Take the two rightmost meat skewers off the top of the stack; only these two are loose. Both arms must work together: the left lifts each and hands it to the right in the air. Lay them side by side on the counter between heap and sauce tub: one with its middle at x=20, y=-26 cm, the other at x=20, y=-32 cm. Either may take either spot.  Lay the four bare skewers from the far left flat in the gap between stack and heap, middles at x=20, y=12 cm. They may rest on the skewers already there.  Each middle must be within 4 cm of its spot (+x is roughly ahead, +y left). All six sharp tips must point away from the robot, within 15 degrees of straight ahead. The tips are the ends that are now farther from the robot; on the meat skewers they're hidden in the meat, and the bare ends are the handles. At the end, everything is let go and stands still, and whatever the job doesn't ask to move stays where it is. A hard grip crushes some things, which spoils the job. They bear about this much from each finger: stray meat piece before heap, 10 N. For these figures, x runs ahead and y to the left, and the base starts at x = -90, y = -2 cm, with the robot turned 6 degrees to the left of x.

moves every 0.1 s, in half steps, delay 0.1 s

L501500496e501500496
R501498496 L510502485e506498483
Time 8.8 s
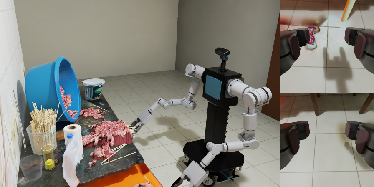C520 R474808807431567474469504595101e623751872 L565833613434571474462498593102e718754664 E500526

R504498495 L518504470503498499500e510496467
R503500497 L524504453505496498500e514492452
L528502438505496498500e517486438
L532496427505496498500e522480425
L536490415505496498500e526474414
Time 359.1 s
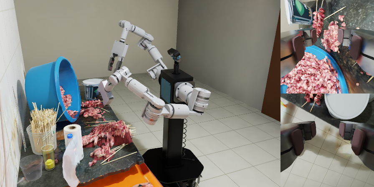C520 R434650818468594486431487571067e522584885 L420682702466561572535579449066e524641587 E500530

R500500500500500500506
hold
hold
hold
hold
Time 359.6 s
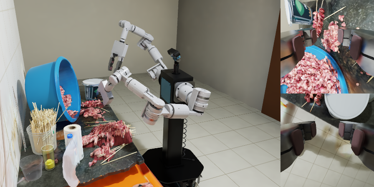C520 R434650818468594486431487571073e522584885 L420682702466561572535579449066e524641587 E500530

hold
hold
hold
hold
hold
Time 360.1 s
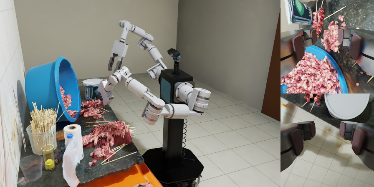C520 R434650818468594486431487571070e522584885 L420682702466561572535579449066e524641587 E500530

B501497494
R500500500500500500505 B502494489
B503490484
B503487481
B503486478
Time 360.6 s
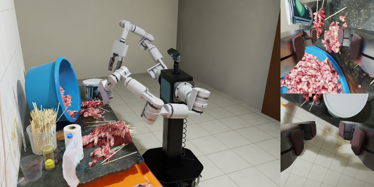C520 R435650822467594486432487572067e524584887 L419682706467561572534579449066e521641590 E500530

R500500500500500500506 B503486477
B503486477
B504486477
B504486477
B504486476
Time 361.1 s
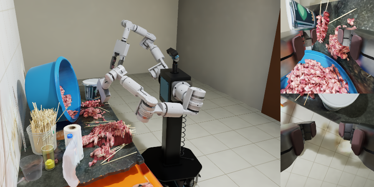C520 R438650832467594488435487575073e529584893 L416682718471561574532579447066e513641596 E500530

B504487476
B503487476
B503487476
B503486477
B503486477
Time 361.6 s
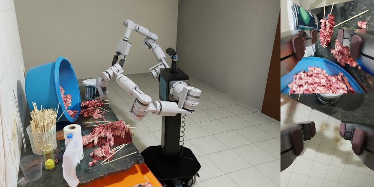C520 R441650843466594490439487578071e535584899 L413682730475561575529579446066e504641603 E500530

B503486477
R500500500500500500505 B503486477
B503486476
B503486476
B503486476
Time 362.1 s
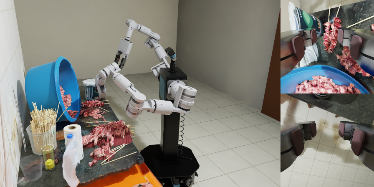C520 R444650853466594491443487581067e541584905 L411682742478561576527579444066e496641611 E500530

R500500500500500500506 B502490482
B501493488
B500496492
B500498495
hold
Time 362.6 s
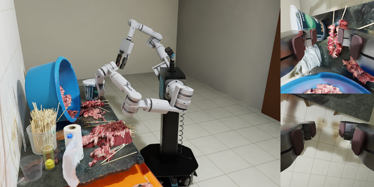C520 R447650860466594493446487583073e545584908 L410682749481561577525579444066e490641615 E500530

hold
hold
R500500500500500500505
hold
hold
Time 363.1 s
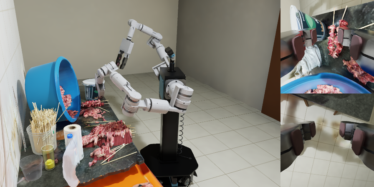C520 R447650860466594493446487583069e546584908 L410682749481561577525579444066e490641616 E500530

hold
R500500500500500500505
hold
hold
hold
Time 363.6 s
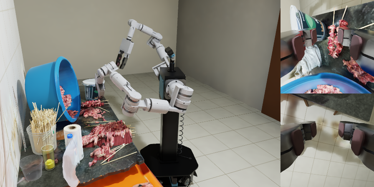C520 R447650860466594493446487583069e546584908 L410682749481561577525579444066e490641616 E500530

hold
hold
hold
R500500500500500500505
hold
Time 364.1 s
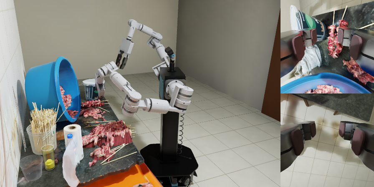C520 R447650860466594493446487583073e546584908 L410682749481561577525579444066e490641616 E500530

hold
hold
R500500500500500500505
hold
hold
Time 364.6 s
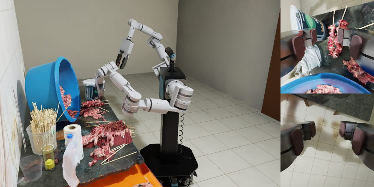C520 R447650860466594493446487583069e546584908 L410682749481561577525579444066e490641616 E500530

hold
R500500500500500500505
hold
hold
hold
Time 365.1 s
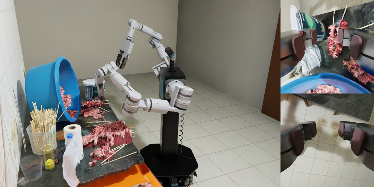C520 R447650860466594493446487583071e546584908 L410682749481561577525579444066e490641616 E500530

hold
hold
hold
R500500500500500500505
hold
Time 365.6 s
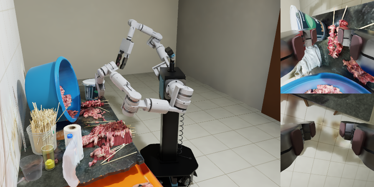C520 R447650860466594493446487583072e546584908 L410682749481561577525579444066e490641616 E500530

hold
hold
R500500500500500500505
L502494494500500500537
L505488486500500500537
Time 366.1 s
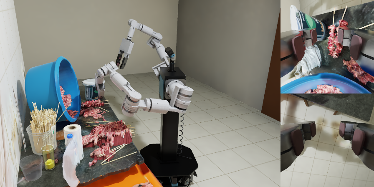C520 R447650860466594493446487583068e546584908 L411682749481561577525579443088e490641615 E500530

L503490488500500500512
L500496496
hold
hold
R500500500500500500505
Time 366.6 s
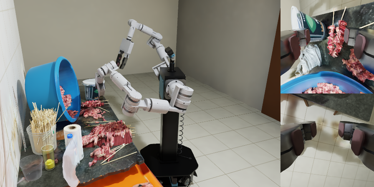C520 R447650860466594493446487583072e546584908 L411680747481561577525579443101e490641615 E500530

hold
hold
hold
R500500500500500500505
hold
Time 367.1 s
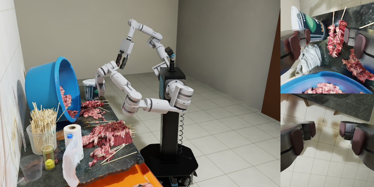C520 R447650860466594493446487583072e546584908 L411680747481561577525579443101e490641615 E500530

hold
hold
R500500500500500500505
hold
L498502496500498498500e500500498
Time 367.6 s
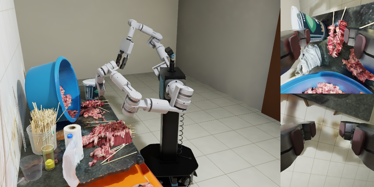C520 R447650860466594493446487583068e546584908 L411680747481561577525579443101e490640615 E500530

L499508488496494494500e500498500
L500518476493490488500e500494504
L498524466491486481500e500490506
L499528454490480475500e499486508
R500500500500500500505 L500532440486474473500e499484508
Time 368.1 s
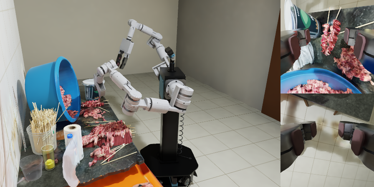C520 R447650860466594493446487583073e546584908 L412685740482568571543570443101e491639616 E500530

L501534430484468471500e499482510
L503532422482464467500e499480514
L506530412480462467500e499478520
R500500500500500500505 L508526408480458467500e501478518
L510522402480454467500e501476516
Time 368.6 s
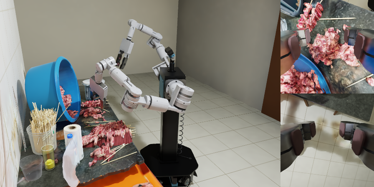C520 R447650860466594493446487583072e546584908 L413694718485584552579542455101e491634619 E500530

L515516399480452469500e503476516
L519510399480450473500e503478514
L522504401480450475500e503480514
L524498405479452477500e501478518
L526494415481456479500e503480518
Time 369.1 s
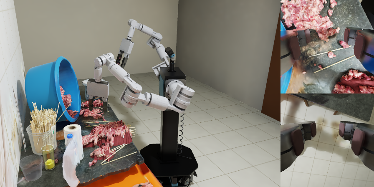C520 R447650860466594493446487583067e546584908 L419697690491595529599512494101e491628623 E500530

R500500500500500500506 L527492426483460483500e503482514
L524490435485464487500e503486508
L519490447489470489500e502490506
L515492461492478493500e502492504
R500500500500500500505 L509494479496488496500e502496500
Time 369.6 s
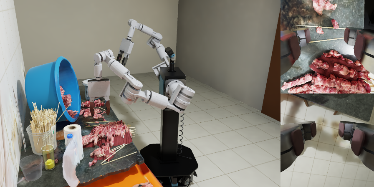C520 R447650860466594493446487583073e546584908 L425695675496599515597500524101e492625626 E500530

L505498492e500498502
hold
hold
hold
hold
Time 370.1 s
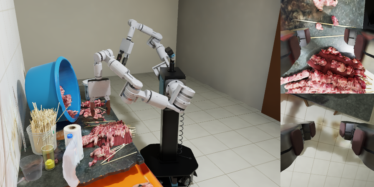C520 R447650860466594493446487583071e546584908 L425695674497599514597500525101e492624626 E500530

hold
R500500500500500500505
hold
hold
hold
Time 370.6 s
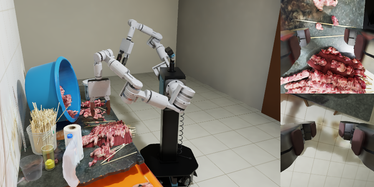C520 R447650860466594493446487583068e546584908 L425695674497599514597500525101e492624626 E500530

R500500500500500500505
hold
hold
hold
R500500500500500500505
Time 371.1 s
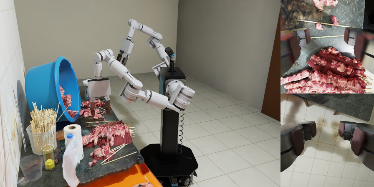C520 R447650860466594493446487583073e546584908 L425695674497599514597500525101e492624626 E500530

hold
hold
hold
hold
hold
